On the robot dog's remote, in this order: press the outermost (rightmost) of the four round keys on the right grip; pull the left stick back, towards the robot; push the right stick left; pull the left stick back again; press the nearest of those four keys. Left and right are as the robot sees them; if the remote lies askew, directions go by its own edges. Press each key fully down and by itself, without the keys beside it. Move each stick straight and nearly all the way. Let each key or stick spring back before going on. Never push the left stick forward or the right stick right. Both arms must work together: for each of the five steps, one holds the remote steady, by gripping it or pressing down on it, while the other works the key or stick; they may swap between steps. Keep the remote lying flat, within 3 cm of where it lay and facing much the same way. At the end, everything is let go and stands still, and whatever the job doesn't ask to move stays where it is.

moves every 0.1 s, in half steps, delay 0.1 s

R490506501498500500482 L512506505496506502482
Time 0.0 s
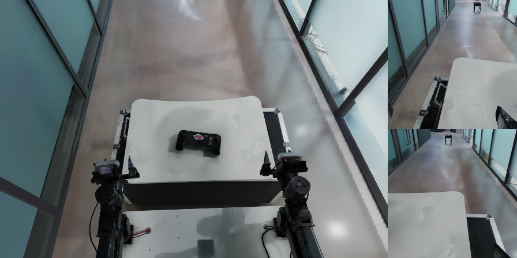C558 R582706355496514599600498505088 L423714346488513598599494513088

R482512505494498500482 L525512512492510503482
R465524510488498499473 L553522523485522509473
R451528515486498499481 L570526530481530513481
R433538520482498499473 L596532542477544517473
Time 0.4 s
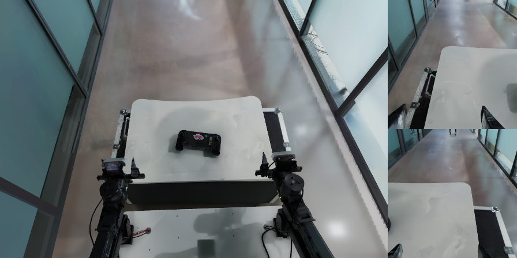C558 R573714357491528596599496511049 L435722350504529596600500496050

R422542523480500499481 L613536551473550518481
R414538527482498501473 L625538556473556518472
R412532530484500503481 L627538558473558518481
R410536530482498505473 L627544556471558518473
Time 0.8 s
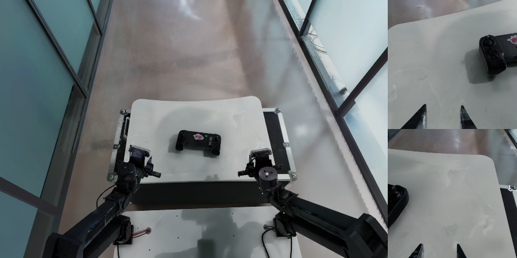C558 R558725361489543589599493515018 L454731359528550582593506464019

R410542528478498505481 L627548554469558518481
R408548524476498502495 L625556548465558520494
R408554522474496500500 L623562544463560520500
R429550518476498498500 L604554533467552516500
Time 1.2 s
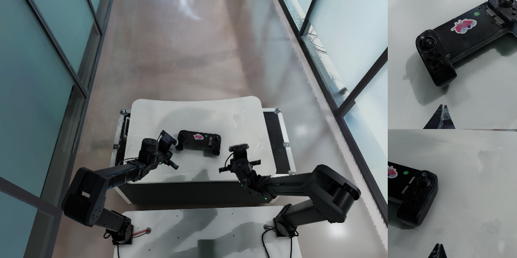C558 R537736367486559579598496520000 L480741372548572550570502429000

R441542512480498499500 L583546521473542514500
R464526506486498499500 L552530507481528511500
R478516503492498499500 L530518500488518507500
R492508501 L512508497494510504500
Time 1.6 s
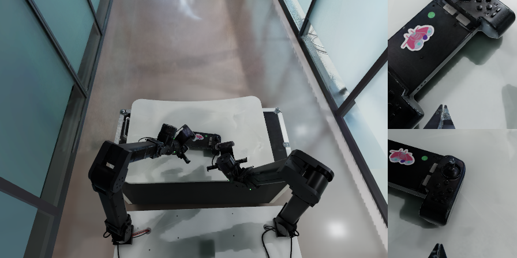C558 R531741369486565574598497522000 L489746376550580534559498419000

R496504500 L506502496
L504500496
L504498496
L502498496
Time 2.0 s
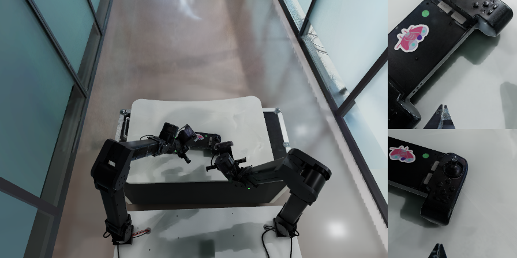C558 R530742369485566574598497522000 L490747375550580533557498418000

L502498496
hold
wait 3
R499498518 L505502516
R498498536 L508506535
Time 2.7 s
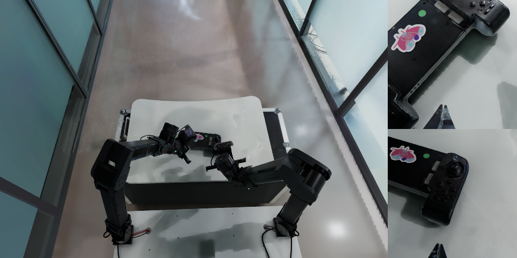C558 R530742370485566574598497522000 L490746376551580532556498417000

R496502562 L510516557
R497508580 L510524567
R495510578500498500500 L508530565
R494512568 L507532555
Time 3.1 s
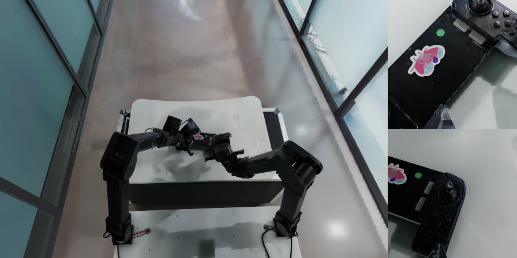C558 R530743383487566574598498520000 L493750389551580533557498418000

R493516540 L504528530
R497516520 L501522512
R497508508 L500512504
R498500506 L500506504
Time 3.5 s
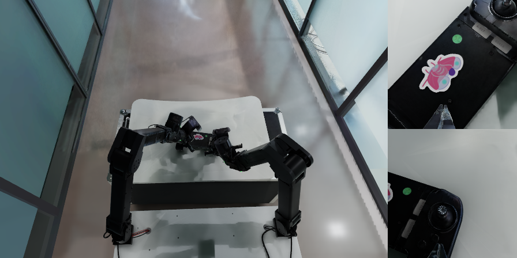C558 R530747388486567573598497521000 L494754392550581531556497417000

R498496506 L500502504
R498498504 L498502504
R498498504
R498498502
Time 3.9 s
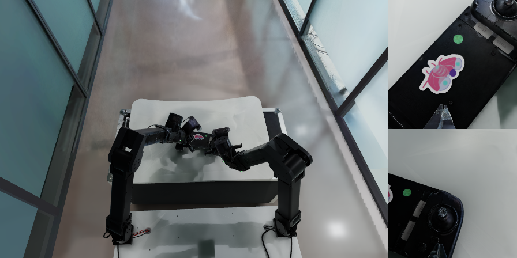C558 R529746389486567573598498521000 L493754393550580532556497417000

hold
hold
hold
hold
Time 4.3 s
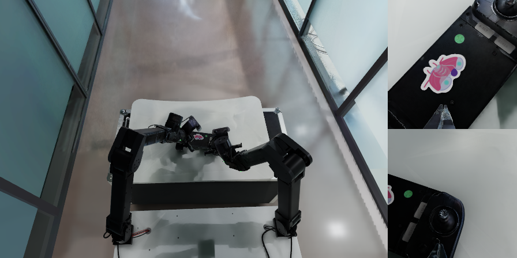C558 R529746389486566574598498521000 L493754393550580532556497417000

R502504500 L498506498
R504508498 L498512496
R504510498 L496518494498500500500
R502508498 L495518492496500502500
R500506500 L487526485492500505500
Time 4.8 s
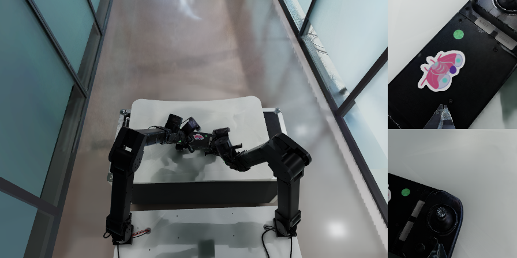C558 R529747389486566574598498521000 L493756392551580532556497417000

R500506500 L480536475487498511500
R500510496 L474544468483496515500
R502512494498500498500 L470550462481496519500
R507526482490500493500 L468552460479496519500
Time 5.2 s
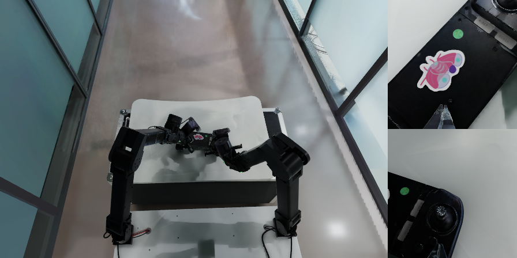C558 R529748389485566574598498521000 L493756392551580531556496417000

R514542471483498489500 L466554460479496519500
R516546465481498489500 L467556458479496521500
R518552461477496489500 L465558456479496521500
R516542469483498489500 L467556458479496519500
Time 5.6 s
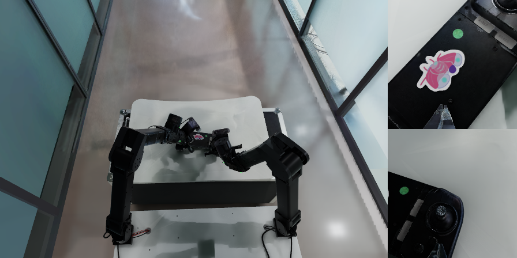C558 R529749389486566574598497521000 L493756392551580531556496417000

R511532477486498493500 L468554460481496519500
R507512488494500498500 L470548462483496517500
R500490500502500502500 L474544466483496515500
R500480498 L481532477489496511500
R498470496 L489520487494498508500
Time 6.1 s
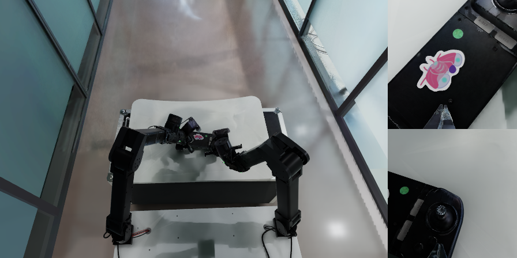C558 R529747389486566574598498521000 L493756392551580531556496417000

R492474497496496498500 L494506494498498504500
R486482499492490496500 L500492500502500500500
R478492499486484495500 L492470505494488498500
R474496500484480493500 L483448509488476495500
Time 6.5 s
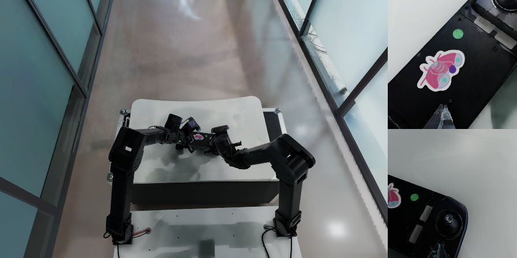C558 R527744389483569571596497526000 L493755392551580530557495418000

R466502506482478493500 L468432528484464493500
R459508507482476493500 L457434539480458493500
R457520507482476493500 L453464545476456494500
R460526505483478491500 L455486545474454494500
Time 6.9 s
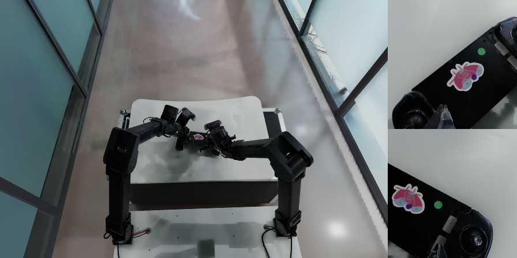C558 R518744392475575561592498540000 L487743399548581535574485434000

R468530504484482493500 L468512534476458494500
R474530500488484493500 L477528523476462494500
R486526497492490496500 L487526509484472497500
R494520496494494498500 L492518501490480497500
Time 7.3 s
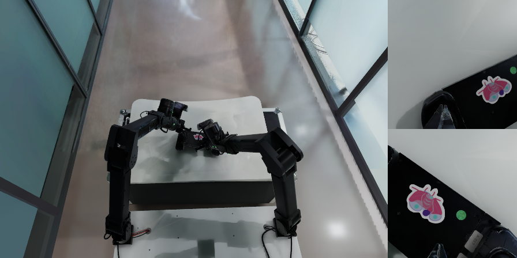C558 R513749394473580553587498549000 L483747403543583534585474455000

R496510498 L496508500496488500500
R498504498 L498504500498494500500
hold
hold
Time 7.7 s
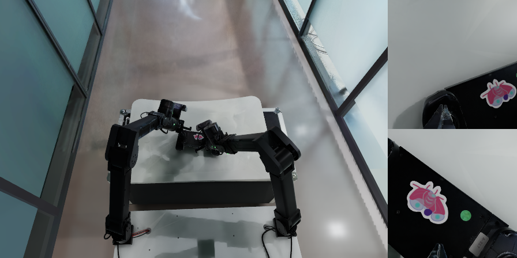C558 R513751394472581552587498550000 L483747403543584535587473459000

hold
R500504496 L498508496
R502508496 L498514494
R504514494498498498500 L499514490
R504518492 L499508486
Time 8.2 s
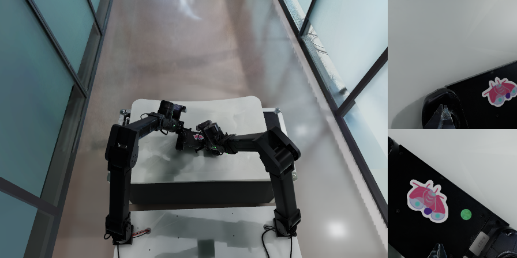C558 R513752393473582551587498550000 L483750401542584534587473459000

R511526483490500493500 L497504482500498502500
R518536473485500491500 L495500478498500502500
R524544463481500487500 L496506474496500502500
R529550458479498487500 L496508472494500504500
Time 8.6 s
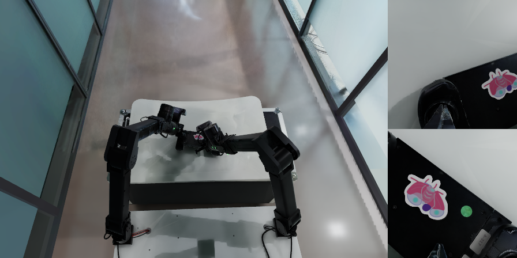C558 R513752393473582550586498550000 L482751398542584534587473460000

R531554454477498485500 L496508472494500504500
R531554454477498485500 L494510468492500503500
R533556452477500485500 L494514470490500503500
R533558450477500485500 L494516470488500503500
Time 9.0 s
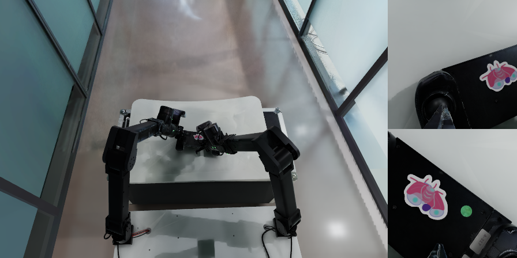C558 R513752393473582550586498551000 L482751396542584535587473460000

R531556452477500485500 L497510488492500503500
R531552456479500485500 L502502504496500502500
R529548460481500487500 L503496516498500500500
R526546464483500489500 L504490524502500500500
